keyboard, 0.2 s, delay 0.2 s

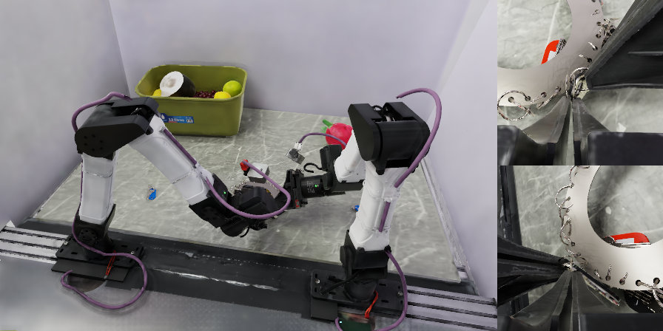R 64 657 650, -93 32 16, 34 67 66, 1. L 36 664 630, 38 43 82, 92 -16 -35, 3. Camera 705, 0 62 78, 100 0 0

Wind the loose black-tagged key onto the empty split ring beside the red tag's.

R> x1 L> a1 f2 s1 i4 l2 x3
